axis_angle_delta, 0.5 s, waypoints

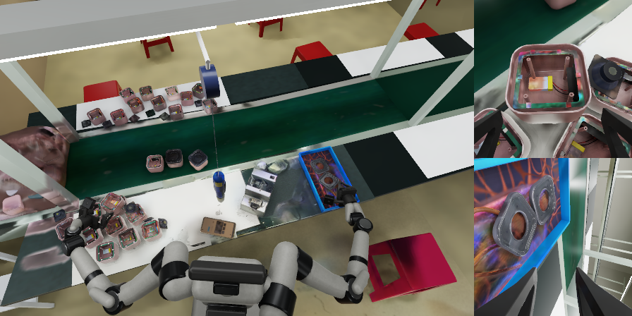R 498 -490 152, 90 14 -42, 41 8 91, 35. L 285 617 122, 73 -27 -63, -34 -94 1, 88. Camera -82 -20 1304, 51 3 -86, 8 -100 2

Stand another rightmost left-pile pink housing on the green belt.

right position: 0.0 0.0 0.0; gripper: 3.6
left position: 0.7 0.0 -0.2; rotation: 0.00 -0.68 0.73 0.7; gripper: 9.0
